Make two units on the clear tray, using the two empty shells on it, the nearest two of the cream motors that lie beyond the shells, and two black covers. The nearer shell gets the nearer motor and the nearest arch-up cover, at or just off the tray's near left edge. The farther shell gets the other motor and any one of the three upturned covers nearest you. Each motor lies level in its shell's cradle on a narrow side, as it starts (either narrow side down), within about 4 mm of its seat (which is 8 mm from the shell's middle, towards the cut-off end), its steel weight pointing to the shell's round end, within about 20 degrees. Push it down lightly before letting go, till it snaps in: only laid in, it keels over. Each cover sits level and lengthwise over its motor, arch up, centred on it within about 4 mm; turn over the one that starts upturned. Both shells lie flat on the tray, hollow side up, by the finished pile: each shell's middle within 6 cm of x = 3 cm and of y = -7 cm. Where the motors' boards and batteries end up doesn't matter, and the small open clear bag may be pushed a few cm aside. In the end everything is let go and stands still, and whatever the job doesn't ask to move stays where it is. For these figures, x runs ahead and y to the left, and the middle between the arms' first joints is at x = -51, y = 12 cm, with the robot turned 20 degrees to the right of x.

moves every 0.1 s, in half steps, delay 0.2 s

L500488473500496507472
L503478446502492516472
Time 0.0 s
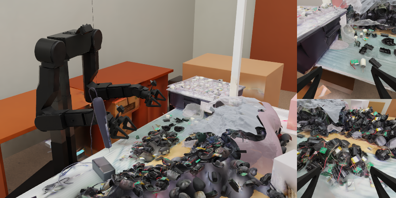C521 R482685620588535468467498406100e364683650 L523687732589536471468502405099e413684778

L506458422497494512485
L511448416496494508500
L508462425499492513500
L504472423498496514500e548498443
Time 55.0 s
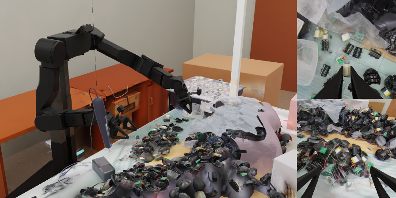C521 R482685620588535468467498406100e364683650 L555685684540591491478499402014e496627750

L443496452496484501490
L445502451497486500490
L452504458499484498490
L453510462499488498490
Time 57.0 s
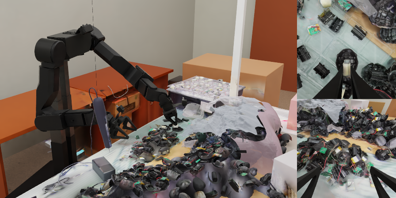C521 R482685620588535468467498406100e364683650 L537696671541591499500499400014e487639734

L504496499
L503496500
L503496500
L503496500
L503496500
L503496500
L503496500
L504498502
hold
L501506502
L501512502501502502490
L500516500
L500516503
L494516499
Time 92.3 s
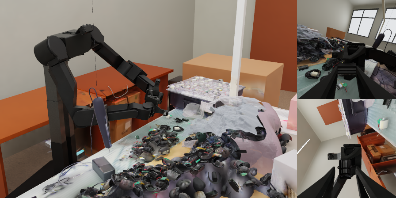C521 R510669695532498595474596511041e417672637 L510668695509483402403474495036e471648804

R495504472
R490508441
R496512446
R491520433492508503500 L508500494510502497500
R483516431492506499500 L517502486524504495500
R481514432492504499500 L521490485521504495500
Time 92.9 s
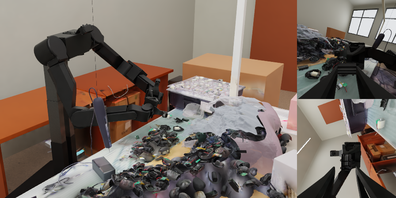C521 R508669687532497595475596512041e414671633 L510670695508487401403474495036e472647803

R473512445479510495500 L523482484523504494500
R462504468469514488500 L522494482531506495500
R446502477463512482500 L524492478533508494500
R445502475463512482500 L530488476534506493500
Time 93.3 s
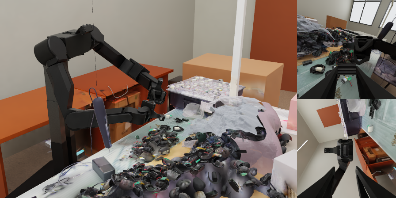C521 R504671678539506592480598502041e407672627 L514671691505508400403478494036e477643802

R448498479463512482500 L526488474534506493500
R447498481464510484500 L521490470533508494500
R446498483464510484500 L519490464531508495500
R446498480464512484500 L521490460531508495500
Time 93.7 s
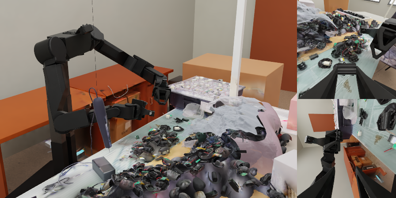C521 R495671673550523584490597479041e395673622 L520671688502536407401485492036e484636797

R461498491479504491500 L526496464531508495500
R482498498492498496500 L528500467533506494500
L530504466534506495500e532478438
R500502497 L529506465534506495500e530476432
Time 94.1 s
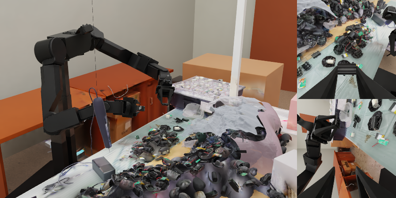C521 R488671671556531577494594466041e387672618 L525671683499558419401491494036e491630788

R500502497 L534510461532504497500
R500502497 L534512465535506494500
R501502494 L537518466535506494500
R501502494 L537522466535506494500
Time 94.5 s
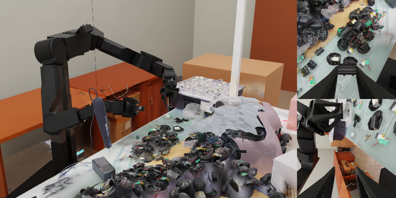C521 R488671672556532577494594466041e387672618 L530674677498578437400495497036e496624774

R499504496 L538526468537504493500
L539524469535502494500
L528514480522500496500
L517518493509498499500
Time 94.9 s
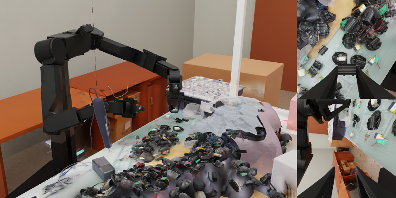C521 R487672671556532576494593465041e387672618 L536679671498591458400499502036e500618758

L509528509
L507534510
L497526500
L492526496
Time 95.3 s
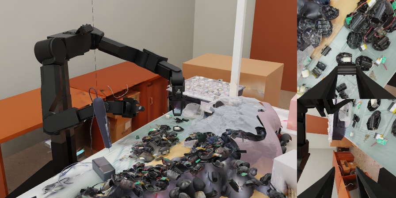C521 R487672671556532576494593465041e387672618 L539681671500592461400501501036e500616751

L489526495
L492526496
L493526497
L492522496
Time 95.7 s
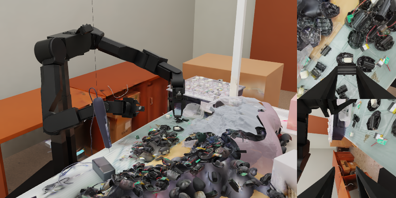C521 R487672671556532576494593465041e386672618 L539684670500592461400501501036e500617750

L490520497
L492518499e495516496
L490516497
L489512491
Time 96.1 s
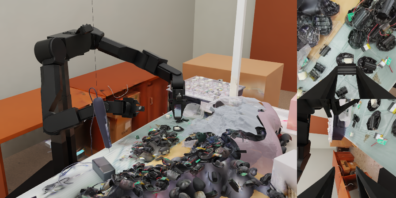C521 R487672671556532576494593465041e386672618 L540686671501593463400502502036e499618749

L491506491
L494504492
L494504492
L494504492
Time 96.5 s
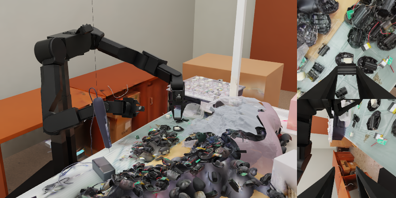C521 R487672671556532576494593465041e386672618 L539687671500593462400501501036e499619749

L494502495
L496504498
L497504500
hold
